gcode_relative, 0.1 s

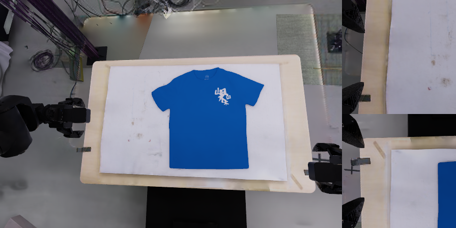R 270 -406 136, 4 6 -100, 100 -1 4, 92. L 431 445 136, 12 -3 -99, -99 0 -12, 92. Camera 297 -3 881, 20 12 -97, 2 -99 -12

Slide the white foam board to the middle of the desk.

M2
